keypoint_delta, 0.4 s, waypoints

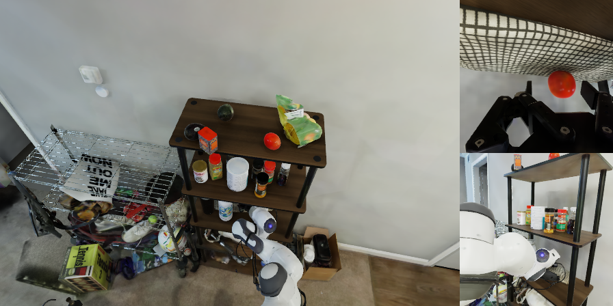R 91 1405 814, -29 60 75, -94 -1 -35, 70. Camera 1469, 0 76 65, 100 0 0

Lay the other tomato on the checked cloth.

R540480353506493501512495511
